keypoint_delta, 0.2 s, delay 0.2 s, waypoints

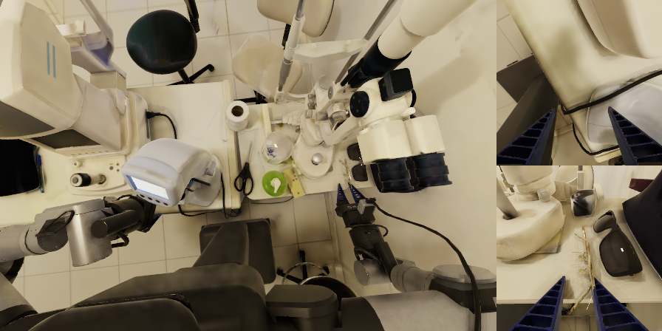R 348 750 4, -11 42 90, 99 0 12, 35. L -305 697 -60, 4 99 11, 24 -12 96, 73. Camera 761, -1 99 10, 100 1 0

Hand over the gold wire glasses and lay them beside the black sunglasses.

R501500501484500498515499501 L500500500501500504499500495
